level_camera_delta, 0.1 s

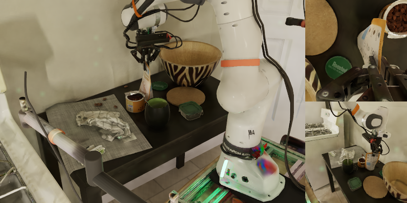R -31 705 1433, 2 100 -1, -96 1 -28, 13. Camera 871, 0 53 85, 100 0 0

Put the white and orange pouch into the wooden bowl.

R507475499501501502487
